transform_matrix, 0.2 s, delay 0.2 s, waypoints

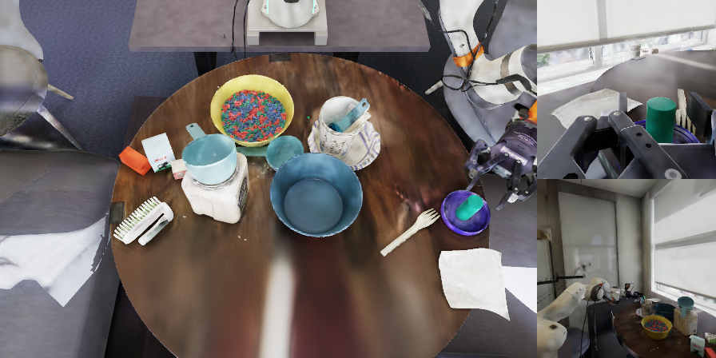R 775 345 72, 77 -64 -2, -64 -77 -2, 58. Camera 1109 -60 798, -45 0 -89, -1 100 0
matrix: 0.003 -0.640 0.768 0.775 -0.033 -0.768 -0.640 0.345 0.999 -0.023 -0.024 0.072; gripper: 0.058

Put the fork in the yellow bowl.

matrix: 0.108 -0.656 0.747 0.786 -0.126 -0.755 -0.644 0.290 0.986 -0.025 -0.164 0.107; gripper: 0.047
